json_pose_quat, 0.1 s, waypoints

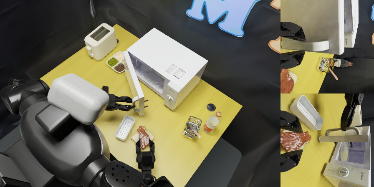R 278 -118 98, 65 62 -43, 69 -72 0, 44. L 382 62 154, 69 -64 -34, -68 -73 0, 24. Camera 16 -332 1194, 37 34 -86, 67 -74 -1
{"right": {"position": [0.278, -0.118, 0.098], "rotation": [0.198, -0.785, -0.318, -0.493], "gripper": 0.044}, "left": {"position": [0.382, 0.062, 0.154], "rotation": [0.211, 0.763, -0.299, 0.532], "gripper": 0.024}}

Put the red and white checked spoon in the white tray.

{"right": {"position": [0.279, -0.118, 0.098], "rotation": [0.198, -0.785, -0.319, -0.493]}, "left": {"position": [0.399, 0.051, 0.154], "rotation": [0.201, 0.766, -0.290, 0.537], "gripper": 0.000}}
